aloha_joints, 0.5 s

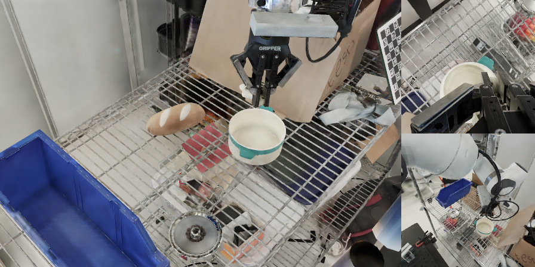R joints -4 42 -3 -84 17 110 19, 657 -9 173, -21 28 -94, 56 82 12, 16. Camera 293 483 718, 50 -46 -73, -68 -74 0
[-0.065, 0.729, -0.051, -1.464, 0.298, 1.924, 0.327, 0.18]

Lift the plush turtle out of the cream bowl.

[-0.004, 0.558, -0.013, -1.801, 0.190, 2.038, 0.062, 0.00]
